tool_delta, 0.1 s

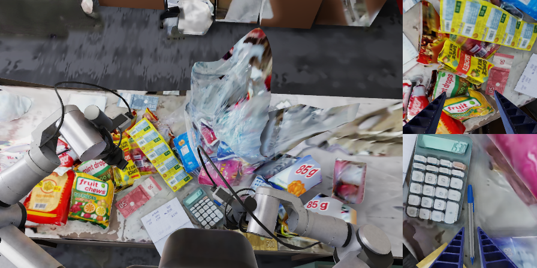R 107 1073 213, -27 94 21, 61 0 79, 22. L -262 907 350, 6 98 21, 79 8 -60, 77. Camera 1100, 1 91 42, 100 -1 0

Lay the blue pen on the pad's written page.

R498500504500500500499 L500500500500500500499
